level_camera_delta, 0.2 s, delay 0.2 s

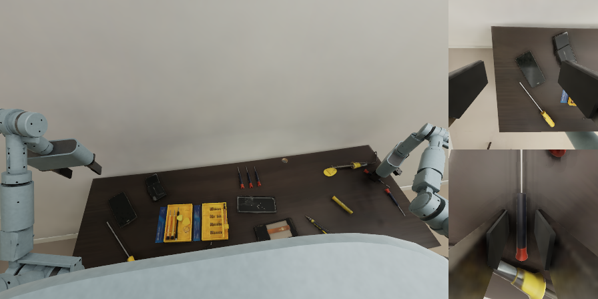R 690 850 508, -1 100 0, -73 0 -68, 30. L -472 606 382, -2 98 21, 99 -1 14, 88. Base. Head -9 52. Camera 863, 0 79 62, 100 0 0

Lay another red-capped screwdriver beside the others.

R501502500500500500470 L500500500500500500499 B500500500
